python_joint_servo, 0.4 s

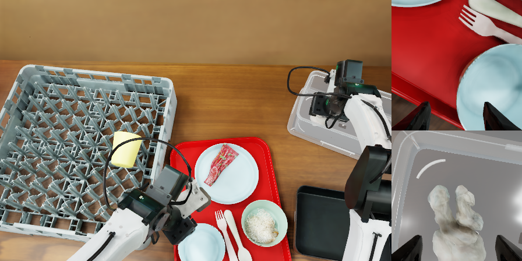R joints -8 140 117 -44 1 4, 558 -328 51, 37 -6 -93, -22 -97 -3, 59. L joints -27 81 45 -43 15 19, 205 83 88, 5 -34 -94, -75 -63 19, 46. Camera 65 38 891, 45 3 -89, 2 -100 -2
right.servo_j([-0.139, 2.447, 2.035, -0.764, 0.020, 0.069])
right.gripper.move(0.059)
left.servo_j([-0.477, 1.409, 0.790, -0.748, 0.270, 0.329])
left.gripper.move(0.046)

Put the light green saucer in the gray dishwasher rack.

right.servo_j([-0.138, 2.395, 2.092, -0.861, 0.020, 0.071])
right.gripper.move(0.060)
left.servo_j([-0.519, 1.511, 0.685, -0.566, 0.234, 0.280])
left.gripper.move(0.040)
